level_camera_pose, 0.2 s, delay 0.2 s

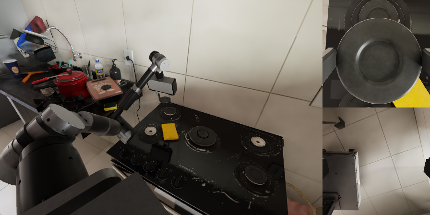R 569 519 -149, 2 100 3, 63 1 -77, 82. L 25 462 779, 18 92 35, 90 0 -44, 69. Base. Head 51 34. Camera 623, 0 56 83, 100 -1 0
R642630213502600503563501423082 L506615445518592535590500456069 B500500500 E500500

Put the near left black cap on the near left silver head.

L532620434523592531579500439055
